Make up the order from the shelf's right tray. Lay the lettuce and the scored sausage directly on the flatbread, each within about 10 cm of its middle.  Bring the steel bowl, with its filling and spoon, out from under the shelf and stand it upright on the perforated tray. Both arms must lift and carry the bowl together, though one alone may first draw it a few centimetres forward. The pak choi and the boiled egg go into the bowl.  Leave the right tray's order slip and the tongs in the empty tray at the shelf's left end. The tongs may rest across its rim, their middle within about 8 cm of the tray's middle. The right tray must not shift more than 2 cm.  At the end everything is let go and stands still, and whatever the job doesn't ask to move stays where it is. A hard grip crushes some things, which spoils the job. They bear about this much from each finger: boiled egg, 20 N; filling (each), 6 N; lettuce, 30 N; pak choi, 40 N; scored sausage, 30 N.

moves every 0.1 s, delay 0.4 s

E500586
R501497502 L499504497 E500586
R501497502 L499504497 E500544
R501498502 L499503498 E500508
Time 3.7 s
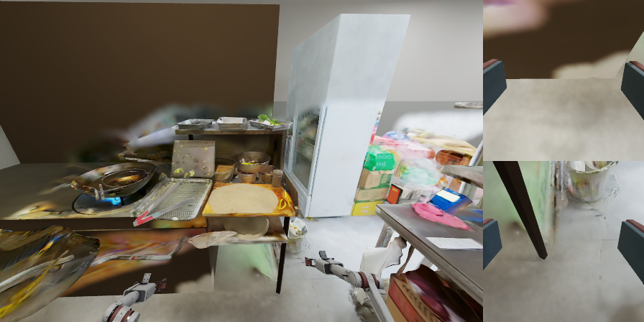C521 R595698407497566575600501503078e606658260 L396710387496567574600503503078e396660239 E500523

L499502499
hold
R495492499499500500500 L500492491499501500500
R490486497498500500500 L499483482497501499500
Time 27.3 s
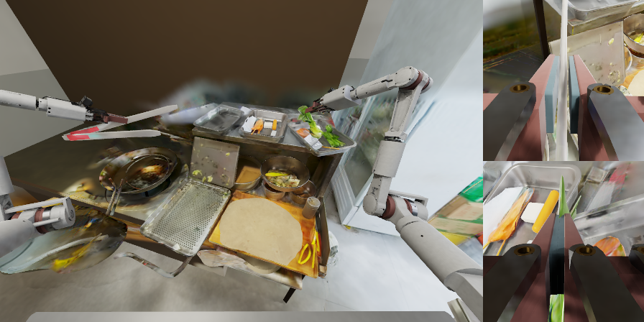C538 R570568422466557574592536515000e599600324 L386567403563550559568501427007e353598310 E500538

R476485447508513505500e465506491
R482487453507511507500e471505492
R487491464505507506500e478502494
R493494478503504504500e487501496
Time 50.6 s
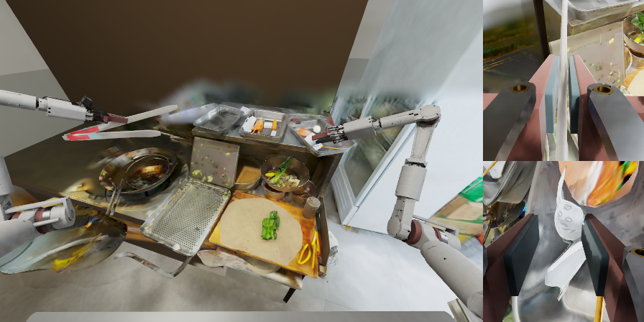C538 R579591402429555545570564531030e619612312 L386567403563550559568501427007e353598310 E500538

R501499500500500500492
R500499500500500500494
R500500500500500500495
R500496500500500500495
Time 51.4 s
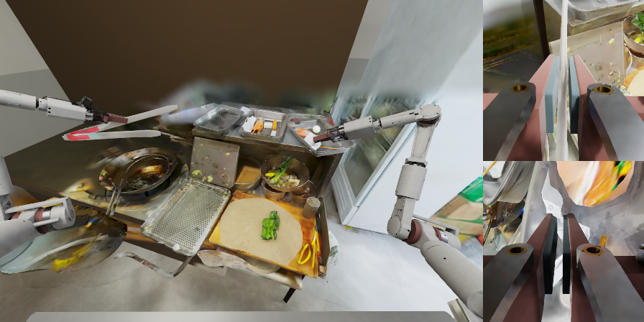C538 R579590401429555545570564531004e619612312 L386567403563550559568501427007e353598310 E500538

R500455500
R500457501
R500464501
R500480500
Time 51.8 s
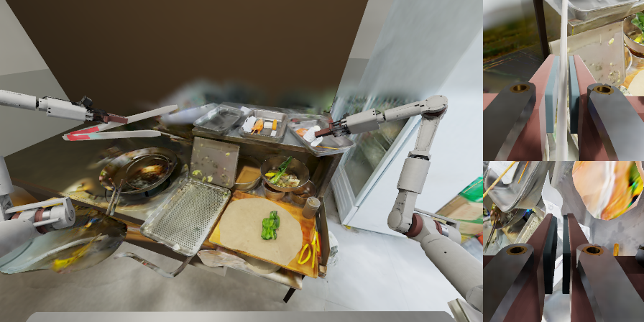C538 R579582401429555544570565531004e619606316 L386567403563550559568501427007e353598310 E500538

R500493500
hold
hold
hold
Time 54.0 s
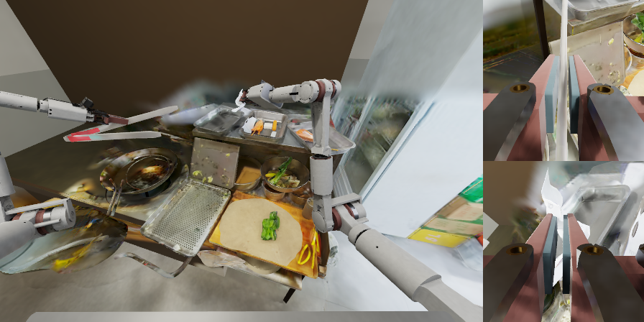C539 R501555415455532583582553524004e562607317 L386571400562550560570501428007e355602306 E500538

R478515522500500499500e492499497
R461533537500500496500e485499494
R448547542501499494500e480499492
R445554537502499493500e479499491
R453551526502498494500e482499491
R469535514501498495500e489499494
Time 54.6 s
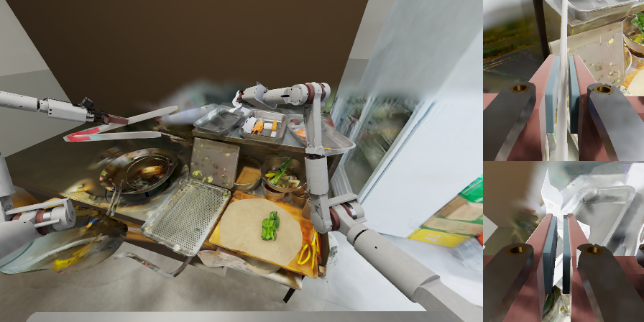C539 R496559421456532584582552524004e560607316 L386571400562550560570501428007e355602306 E500538

R487515505e495499498
R497502500
hold
hold
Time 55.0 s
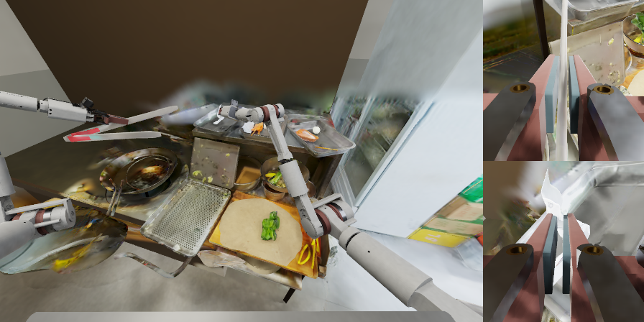C539 R476579435457533584586544527004e553607313 L386571400562550560570501428007e355602306 E500538

hold
hold
R498505504
R495509508500500498500
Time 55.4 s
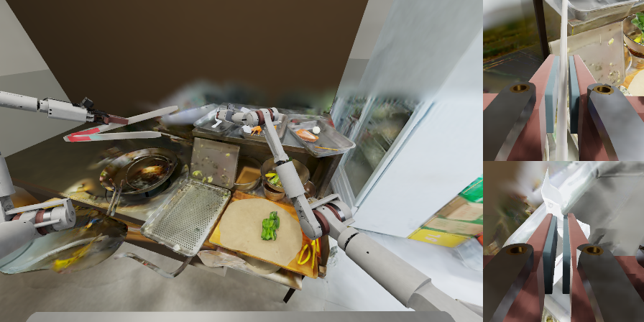C539 R474582436457534584586542527004e552606312 L386571400562550560570501428007e355602306 E500538

R494512510499499496500
R494512510500499497500e506491508
R494513510500499497500e506492508
R495514510500499496500
R495510508499499497500
R495509506
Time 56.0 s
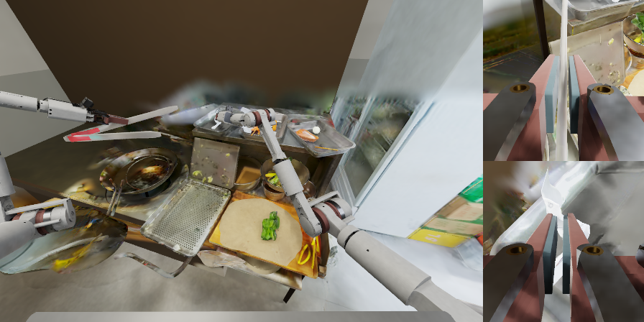C539 R472585439458535584587540528004e552604313 L386571400562550560570501428007e355602306 E500538

R497503504500500499528
R499501501500500499528
R500499500500500500521
R500499500500500500505
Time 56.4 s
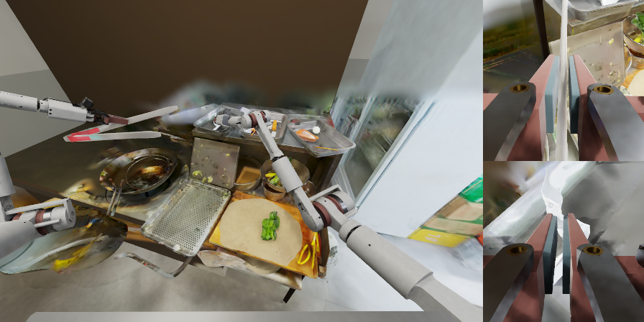C539 R470590443458537583589536529004e553602315 L386571400562550560570501428007e355602306 E500538

hold
hold
hold
R502488496
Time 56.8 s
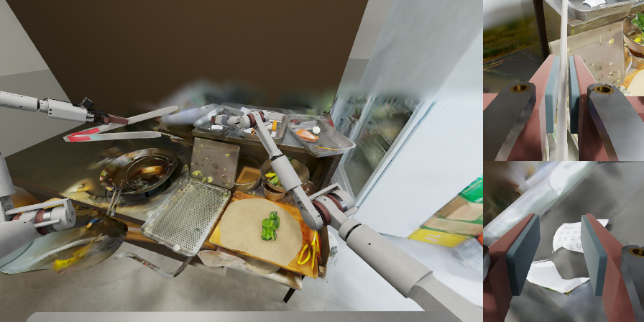C539 R469591443458538583589535529031e553601316 L386571400562550560570501428007e355602306 E500538

R504477493
R506463489503500498521
R509456485505500496521
R509460486507499496538
R509467489507499495527
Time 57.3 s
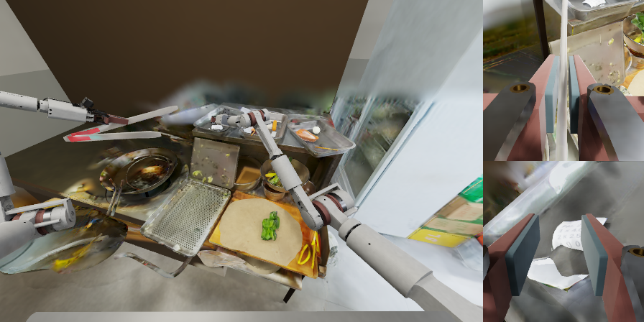C539 R470589442459538583589535528031e552600315 L386571400562550560570501428007e355602306 E500538

R505482494504500497517
R502495499
hold
hold
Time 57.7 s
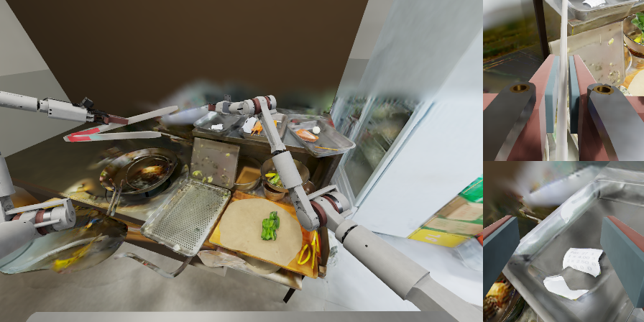C539 R473572437460534585591527532066e549599314 L386571400562550560570501428007e355602306 E500538

hold
R507501500499500499500e504500502
R528503501497500497500e512503505
R554505500495499496500e524507508
R574506496493498495500e534510510
R586508490493497493500e541512510
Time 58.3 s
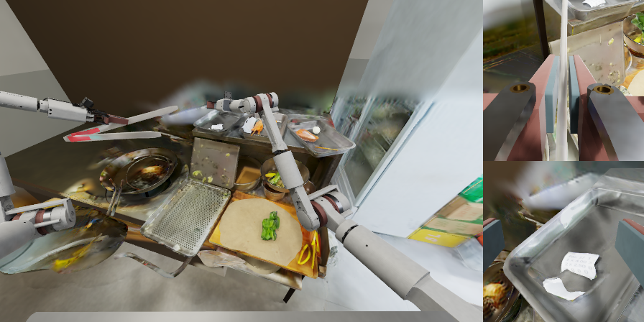C539 R475570436461533586591525532075e550600315 L386571400562550560570501428007e355602306 E500538

R589506482495496492500e544513509
R585506476496495492500e544513506
R574505473497494492500e540510504
R557503476498495493500e532507502
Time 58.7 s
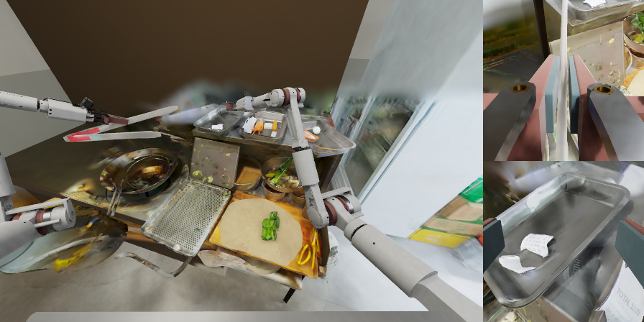C539 R498572434461543581592520533075e560603318 L386571400562550560570501428007e355602306 E500538

R535501485499497496500e520504501
R514500494e508502500
R503500499
hold
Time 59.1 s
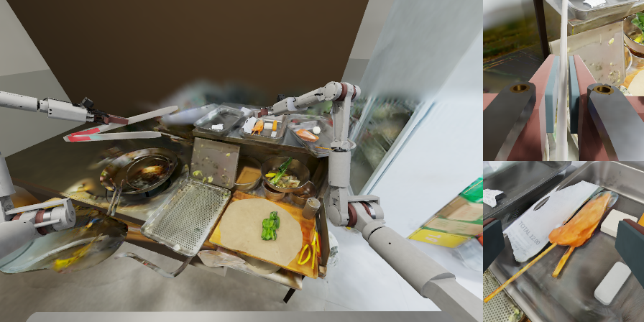C539 R530575424460553575591511541075e576607320 L386571400562550560570501428007e355602306 E500538

hold
hold
R513504501500500499500e507501500
R546514500498498496500e526505500
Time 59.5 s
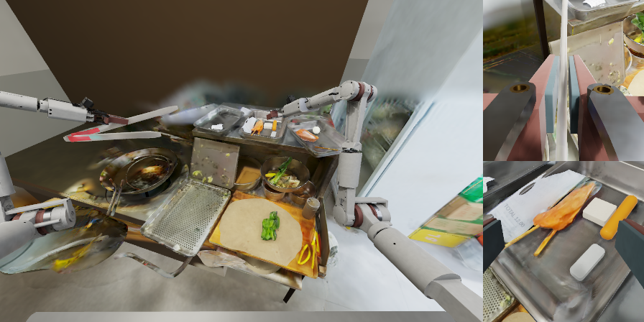C539 R536576421460554574590509542075e582608321 L386571400562550560570501428007e355602306 E500538

R583524497496496493500e546507499
R601525493497496493500e556508496
R593520488498496494500e552508493
R563512489499497496500e536504494
R526504496e515502497
R506501500
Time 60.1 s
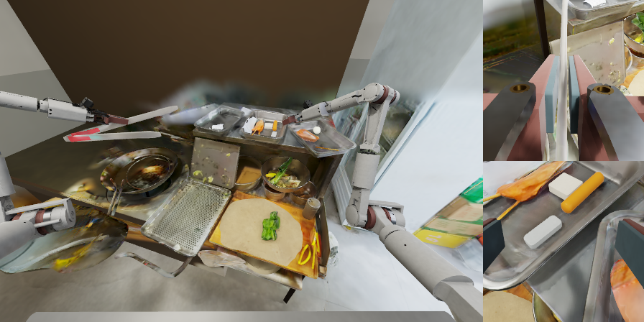C539 R559582420460559570588503547075e592610320 L386571400562550560570501428007e355602306 E500538

hold
hold
hold
R496510503500502500500
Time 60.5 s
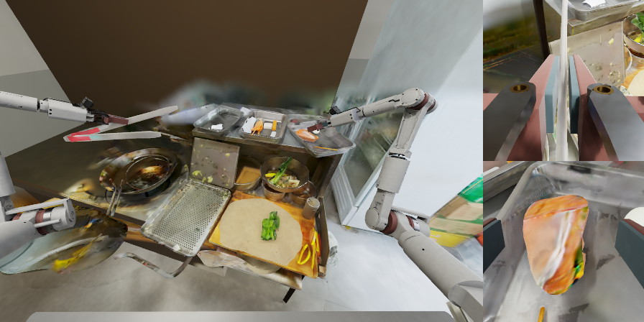C539 R580587417461562568587500550075e605612318 L386571400562550560570501428007e355602306 E500538

R492519507500504500500
R491528506499504500500
R493530505500503500500
R496525502
R498520500
R500510500500500500494
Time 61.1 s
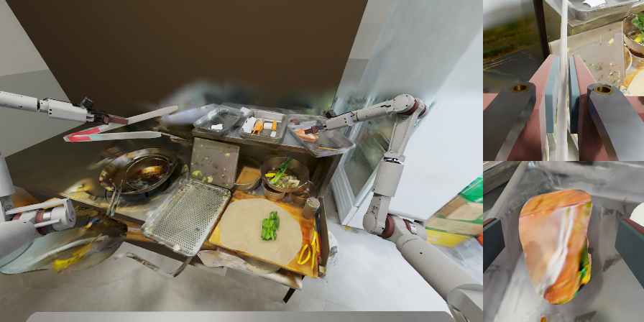C539 R578592419463562569588500547075e604616316 L386571400562550560570501428007e355602306 E500538

R500502500499500500494
R500499500500500500488
R500498500500500500488
R500500500500500500488
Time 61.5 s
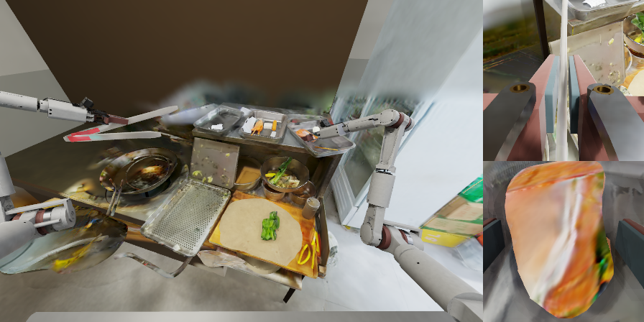C539 R577602420464562570589500545075e602622312 L386571400562550560570501428007e355602306 E500538

R500499500500500500488
R501500500500500500488
R500499500500500500488
R500500500500500500488
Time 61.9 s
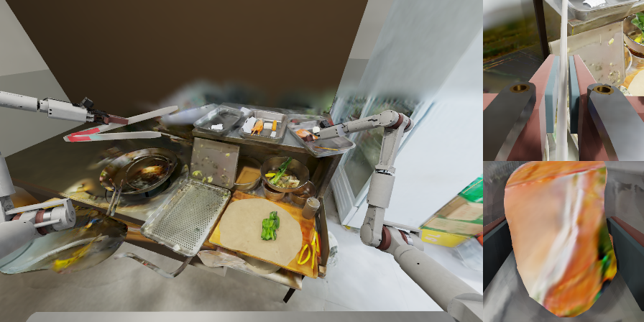C539 R577602419464562570589500545061e602622312 L386571400562550560570501428007e355602306 E500538

R500499500500500500494
R500500500500500500494
R500496500500500500494
R500492500500500500504
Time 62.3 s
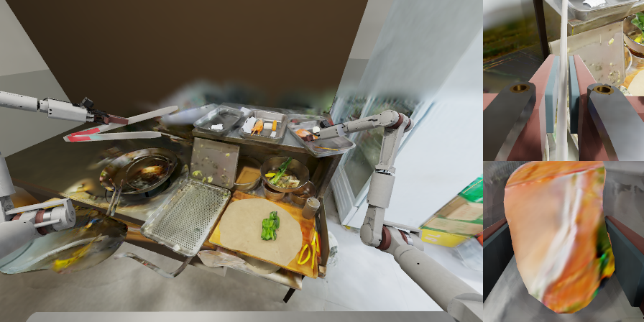C539 R577602420464562570589500545057e602622312 L386571400562550560570501428007e355602306 E500538

R500485500
R500479500
R500468501
R500460501
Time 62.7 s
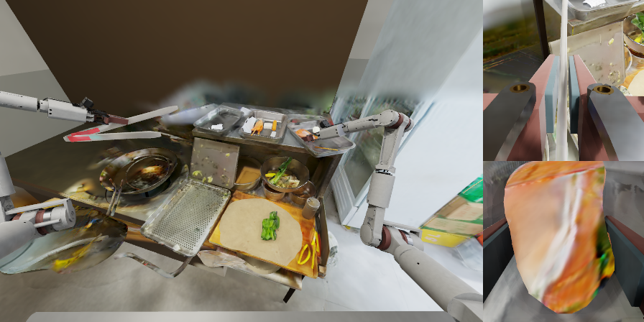C539 R577601419464562570589500545057e602621312 L386571400562550560570501428007e355602306 E500538

R500461501
R500467500
R500481500
R500494501
